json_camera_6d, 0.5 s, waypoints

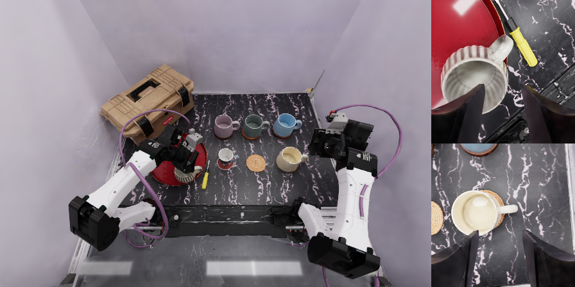R 405 13 718, 8 -28 96, 100 7 -7, 51. L -115 100 789, 47 23 85, 73 44 -52, 42. Camera 852, -3 -51 -86
{"right": {"position": [0.405, 0.013, 0.718], "rotation": [0.053, -0.956, -0.288, 0.995, 0.075, -0.065], "gripper": 0.051}, "left": {"position": [-0.115, 0.100, 0.789], "rotation": [0.498, -0.866, -0.043, 0.729, 0.445, -0.521], "gripper": 0.042}}

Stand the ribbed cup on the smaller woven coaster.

{"right": {"position": [0.405, 0.013, 0.718], "rotation": [0.053, -0.956, -0.288, 0.995, 0.075, -0.065], "gripper": 0.051}, "left": {"position": [-0.119, 0.117, 0.796], "rotation": [0.496, -0.865, -0.081, 0.716, 0.459, -0.526], "gripper": 0.042}}
